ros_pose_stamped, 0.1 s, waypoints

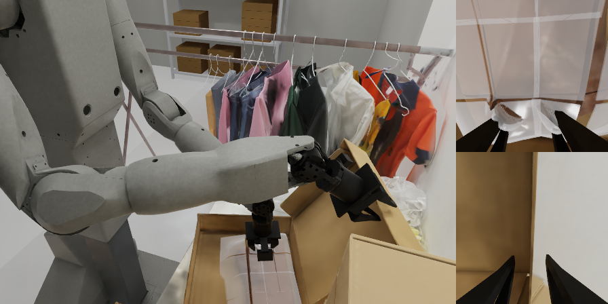R 837 -62 388, 80 22 -56, 53 17 83, 40. L 584 38 36, 6 2 -100, -95 -31 -6, 46. Base. Camera 677 -579 830, -26 78 -56, 95 32 0
right_pose: {position: {x: 0.8368, y: -0.0622, z: 0.3879}, orientation: {x: 0.526, y: 0.708, z: 0.372, w: 0.288}}
right_gripper: {position: 0.0398}
left_pose: {position: {x: 0.5836, y: 0.0380, z: 0.0364}, orientation: {x: -0.810, y: 0.586, z: -0.017, w: 0.024}}
left_gripper: {position: 0.0455}
base: {forward: 0.0000, left: 0.0000, turn_left: 0.000}

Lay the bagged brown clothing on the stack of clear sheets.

right_pose: {position: {x: 0.8368, y: -0.0619, z: 0.3882}, orientation: {x: 0.525, y: 0.706, z: 0.377, w: 0.289}}
right_gripper: {position: 0.0397}
left_pose: {position: {x: 0.5757, y: 0.0348, z: 0.0903}, orientation: {x: -0.809, y: 0.587, z: -0.028, w: 0.029}}
left_gripper: {position: 0.0413}
base: {forward: -0.0002, left: 0.0000, turn_left: 0.000}
